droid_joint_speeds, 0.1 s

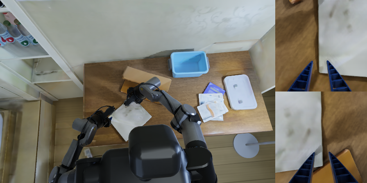R joints -58 -17 46 -53 112 -63 -9, 438 47 30, 3 45 -89, 74 59 32, 32. L joints 2 38 -15 -116 -136 -63 -60, 326 195 28, 38 -36 -85, -78 -62 -9, 30. Camera 61 15 1290, 32 -2 -95, -9 -100 -1

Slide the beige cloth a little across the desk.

[0.00, 0.01, 0.00, 0.04, -0.01, 0.02, -0.03, 0.69, 0.01, -0.01, -0.01, 0.03, 0.00, 0.04, 0.03, 0.70]
